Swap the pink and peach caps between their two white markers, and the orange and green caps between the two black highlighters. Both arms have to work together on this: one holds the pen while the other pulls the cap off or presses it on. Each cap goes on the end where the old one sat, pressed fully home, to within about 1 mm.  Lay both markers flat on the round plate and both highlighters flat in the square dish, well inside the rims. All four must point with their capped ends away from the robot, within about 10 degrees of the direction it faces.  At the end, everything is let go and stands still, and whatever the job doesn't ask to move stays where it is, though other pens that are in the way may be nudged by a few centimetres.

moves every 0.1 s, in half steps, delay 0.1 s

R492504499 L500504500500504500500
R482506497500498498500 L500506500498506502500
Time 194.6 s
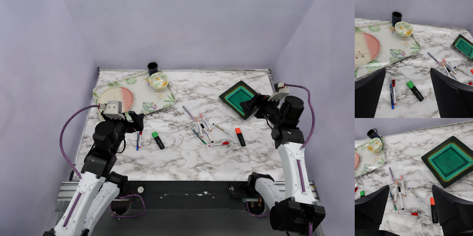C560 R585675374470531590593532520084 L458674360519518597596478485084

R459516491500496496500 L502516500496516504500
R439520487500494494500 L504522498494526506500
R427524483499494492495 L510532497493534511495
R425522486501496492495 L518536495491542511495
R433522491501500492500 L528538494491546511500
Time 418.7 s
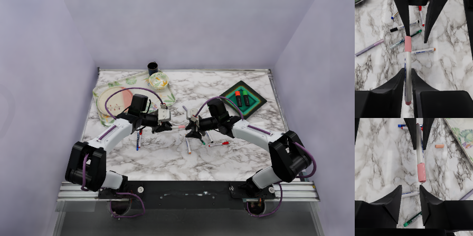C560 R515711355411545500498496600034 L500706360590544509507507400013

R498538524491544489500 L401550539481450519490
R488534529491548489500 L393552544479446520490
R485534537493552488500 L391556544477444520490
R487538537493552488500 L399560538477446518490
R485542543493554488500 L395560540477444518490
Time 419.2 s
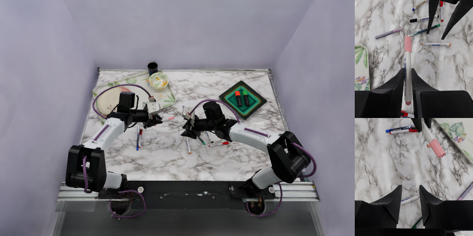C560 R510711357413547515516498599034 L488705370586543526526507404013

R484542549493558490500 L393562542477442516490
R486536551493556490500 L397560538477444516490
R480526556497556492500 L391562542475442514490
R477514562500558494500 L389564542475440514490
R480512560502556496500 L395566538473442512490
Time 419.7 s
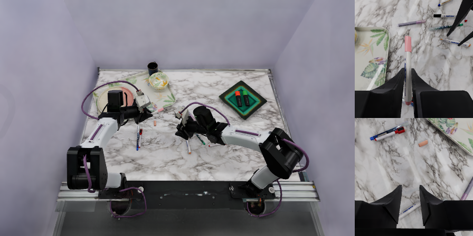C560 R503715361420550532538500593034 L474704379579543544546507411013

R480516558500558496500 L391566542473440512490
R482518559500560494500 L387568545473438510490
R486518557500556494500 L391564542475440510490
R486518557500558494505 L385560549477438510490
R490522555499560492505 L383554551477438510490
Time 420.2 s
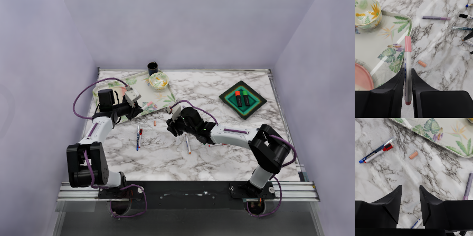C560 R495714367429550550557501582035 L461706387567545559565504424013

R494524551499558492500 L387550548479440508490
R496530548497558490500 L381548551479438508490
R502534548497560488500 L377550549479436508490
R505534546497558486500 L383550545479438508490
R505536544497558486500 L377550545480436505490
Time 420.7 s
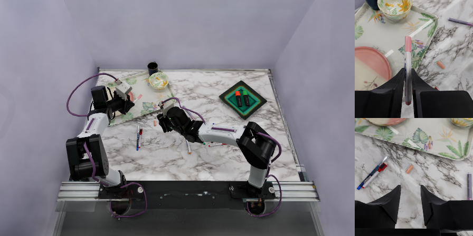C560 R486712373441548565575503566038 L448707397553546571579503439013

R507538542497560484500 L375550543480434505490
R511538541497556484500 L379548541480436505490
R511538541497558484500 L375548543480434503490
R513540539497560484500 L371548542480432503490
R515540537497558482500 L374548537482434503490
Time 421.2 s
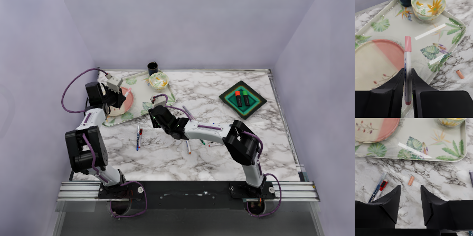C560 R478712379457549576588504547038 L434707406537546580591501458013

R517546535499558482500 L370556536482432503490
R520554533497558480500 L368560534482430503490
R530552526498550478500 L384558525482440503490
R536562521498546478500 L389570518482442503490
R541570517500542476500 L395582512484446503490
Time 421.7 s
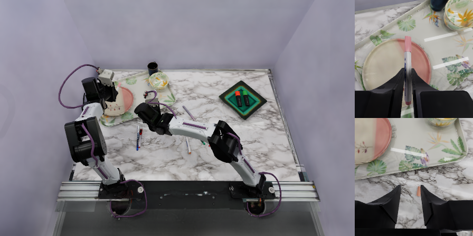C560 R471714384476551583597507524038 L421710416518548586598500479013

R541572517502536478500 L406602505484450503490
R541572513502530478500 L416614498484456503490
R549564508502524478500 L427602489484460503490
R545546509504520480500 L434598481484464505490
R541534509507518481500 L440596474484466505490
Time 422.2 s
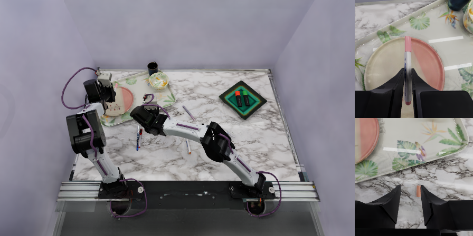C560 R471721385485553583599505515038 L416719420511548587599500488013

R541532509507516481500 L442596472484468503490
R539534509507516481500 L443598468482470503490
R539534509507516481500 L445586468482470503490
R539534509507516481500 L445580468482470503490
R539534509507516481500 L445578468482470503490
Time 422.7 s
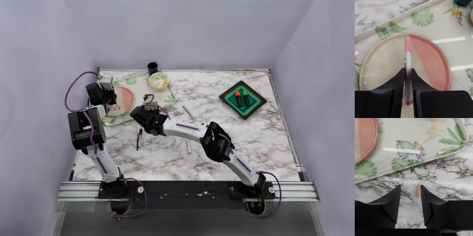C560 R471721385485553583599505514038 L415724420510547588599500488013

R539534509507516481500 L445582466480470501490
R539534509507514481500 L447588464478470502490
R537530507505514482500 L447584462478470502490
R533520506505512486500 L447580462478470502490
R526510504503508490500 L447578462480470501490
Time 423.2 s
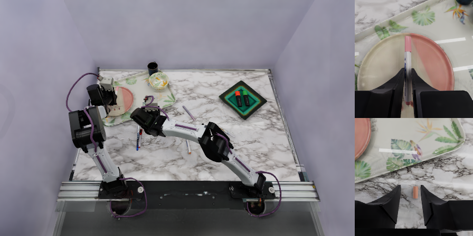C560 R473725386490553585599501511038 L415727421510546588599501488013

R516500503504506494500 L447574462480470501490
R510500501 L447574462478470502490
R508502499 L447572462478470502490
L447570462478470502490
L449570462478470502490
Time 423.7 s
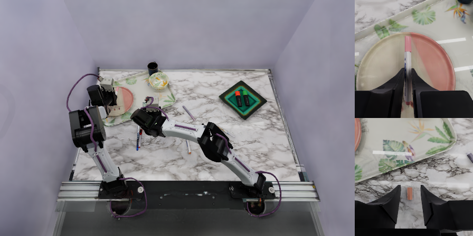C560 R476726386496551586600497507038 L414728421510546588599501489013

L451564466480472501490
R498496500 L462544475484476503490
R496494500 L473520486490482505490
R496496500 L479514490492488505490
R498496500 L485514489492490505490
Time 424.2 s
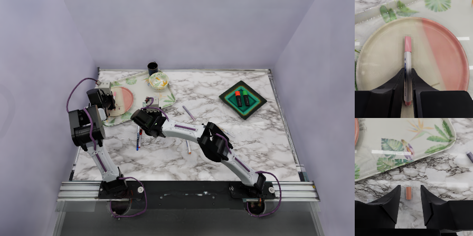C560 R476726386496551586600496507038 L410734417502551586600500498013

R496496500 L491512491494494502490
R498496500 L495512490494496502490
R498496500 L497512490494498500490
R498496500 L501512490
R498496500 L501512490
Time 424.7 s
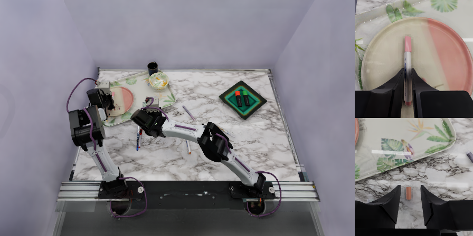C560 R476726386496551586600496507038 L408734417499551586600501500013

R498496500 L501512490
R498496500 L501512492
R498496500 L501512492
R498496500 L501512492
R498496500 L501512492
R498496500 L501512492
R498496500 L501512492
R498496500 L501510492
R498496500 L502508494
R498496500 L502508494
R500496500 L502508494
R500496500 L502508494
R500496500 L502508494
R500496500 L502508494
R498496500 L502508494
R498496500 L502508494
L502508494
R500496500 L502508494
R498504498 L502508494
R496514496 L502508496
R495532492500498500493 L502508494
R493548490500498500493 L502508494
R493556488500498500495 L502508496
R489554491 L502508496
